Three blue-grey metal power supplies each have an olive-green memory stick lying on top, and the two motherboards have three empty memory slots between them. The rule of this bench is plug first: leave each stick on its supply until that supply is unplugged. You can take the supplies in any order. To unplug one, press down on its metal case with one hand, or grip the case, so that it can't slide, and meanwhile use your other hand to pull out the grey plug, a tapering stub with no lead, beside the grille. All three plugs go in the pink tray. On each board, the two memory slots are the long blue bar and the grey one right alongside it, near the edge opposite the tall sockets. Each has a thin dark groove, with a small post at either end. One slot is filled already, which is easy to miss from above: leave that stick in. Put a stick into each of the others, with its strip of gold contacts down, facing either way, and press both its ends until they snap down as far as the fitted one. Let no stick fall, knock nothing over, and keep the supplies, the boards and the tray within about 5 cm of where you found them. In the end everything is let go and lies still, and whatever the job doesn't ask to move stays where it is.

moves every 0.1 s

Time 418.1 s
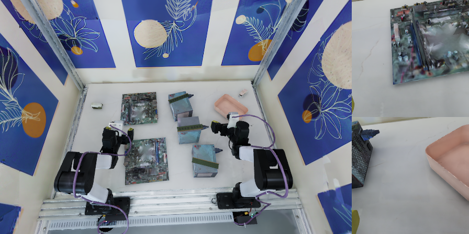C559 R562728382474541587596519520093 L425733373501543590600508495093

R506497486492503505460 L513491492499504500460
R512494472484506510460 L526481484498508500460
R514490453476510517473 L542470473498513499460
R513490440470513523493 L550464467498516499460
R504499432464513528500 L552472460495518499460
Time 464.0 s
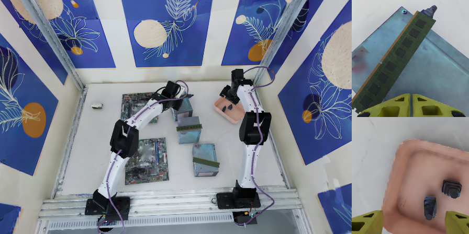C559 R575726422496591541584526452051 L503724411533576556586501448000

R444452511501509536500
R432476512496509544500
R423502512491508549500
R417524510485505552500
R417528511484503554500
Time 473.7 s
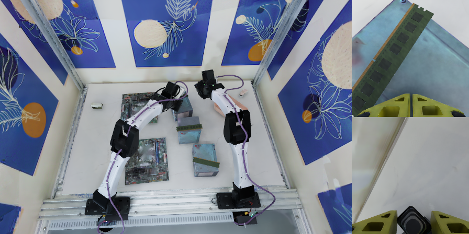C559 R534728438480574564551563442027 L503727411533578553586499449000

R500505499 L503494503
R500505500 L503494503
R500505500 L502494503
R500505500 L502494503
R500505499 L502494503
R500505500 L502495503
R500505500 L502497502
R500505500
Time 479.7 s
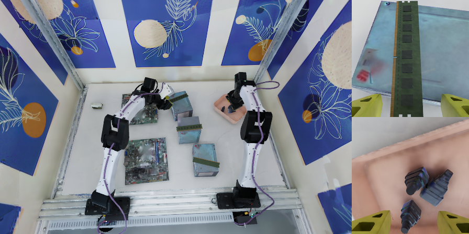C559 R583736415501597526544523413038 L492729415568566533544499410046

R476450494501498501500 L496504502
R456464492500496503500 L496504501
R439473494501495504500 L496504502
R430476496503495505500 L496504501
R429475497505496507500 L496504501
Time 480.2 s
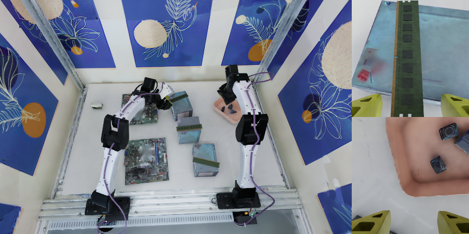C559 R564720414497595531551528418038 L492729415568566533544499410046

R432472495507497508500 L496504501
R434470494507498509500 L498504500
R434472491506498510500 L500504499
R432476489506497511500 L502505498
R432478487505497511500 L502504498
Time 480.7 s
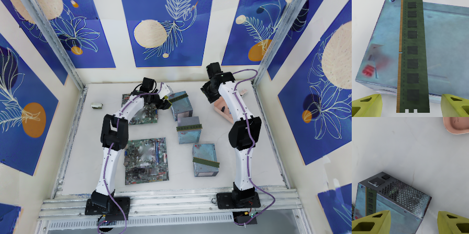C559 R539709409489592537555537425038 L491730416568565533545499411046

R431477485505496512500 L502502498
R432475483505496513500
R432475482505496514500
R433473479505496514500
R434473476505495515500
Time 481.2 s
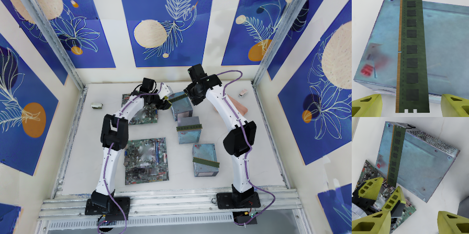C559 R515700399476588540557546432038 L491730416569565533544499410046

R435474472504495515500
R436474470503495515500
R442476472502495515500
R447478473502495514500
R464485484501498511500
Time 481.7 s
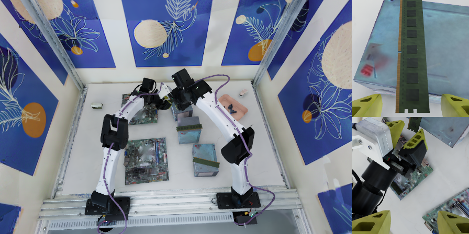C559 R496691386464584541557554439038 L491730416569565533544499410046

R478491494500500509500
R487497502500501507500
R489498504500501506500
R490498504500500506500
R490498504500500506500
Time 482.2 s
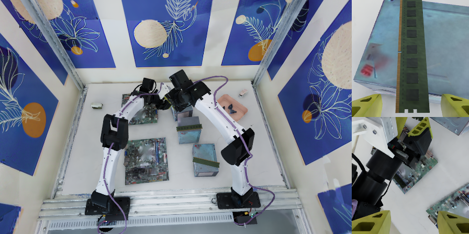C559 R492689384460582541555557439038 L491730416569565533544499410046

R491499504500500505500
R493501503500500503500
R496502502
R498504501
R499504501
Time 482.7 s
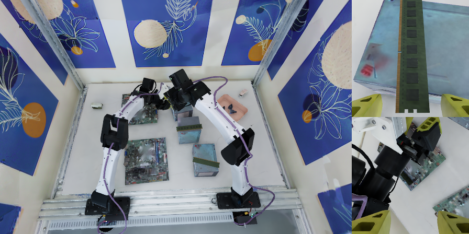C559 R490688385457580541552560439038 L491730416569565533544499410046

R500505500
R500505500
R500505500
R500505500
R500505500
R501504501
R500504501
R500503501
R500503500
R500503501
R500503501
R500503501
R500503501
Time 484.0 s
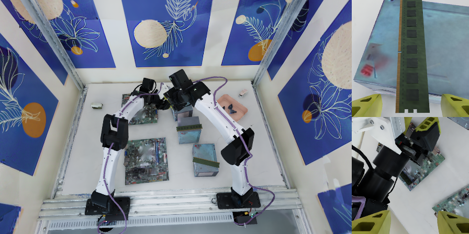C559 R490688385457581541553559439038 L491730416569565533544499410046

hold
hold
hold
hold
R501499500500500500484 L499500500499500501460
R500499500500500500484 L500500500499500501460
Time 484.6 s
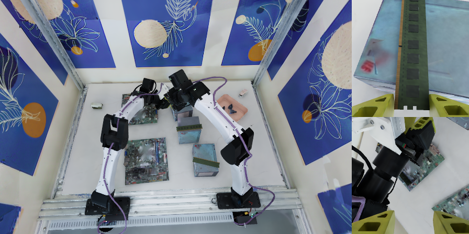C559 R490689385457581541553559439027 L490731416567566534545499411026

R500499499500500500492 L501497500500500499476
L501496500500500499476
L501496500500500499476
L502496500
L501496500
L501496501
L501496501
L502496500
L502481501503501498490
L501466501506501498490
L497452497504500495490
L493439493503498492490
L480442481492495486490
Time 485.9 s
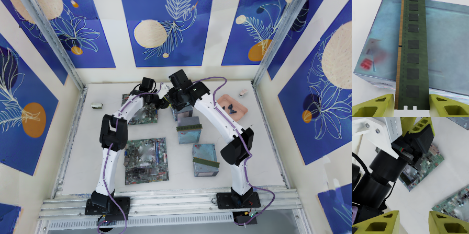C559 R490689385457581541553559439023 L490727413568566533546496411026

L467451470480491480490
L457467461469489476490
L455480456463487474490
R494511506 L462482451460487473490
R488523512 L469477447460488472490
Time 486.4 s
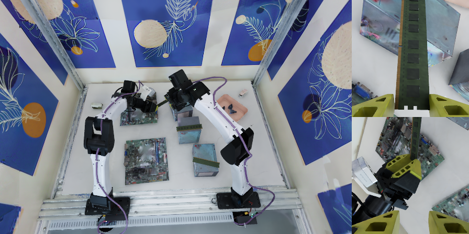C559 R490689385457581541553559439023 L472723399578560521556451433026

R480537520 L477468452465490472490
R474548525 L480463457470490474490
R472552526 L489466471481494480490
R473547524 L497471482490498486490
R480529517503499502500 L502476491497500490490
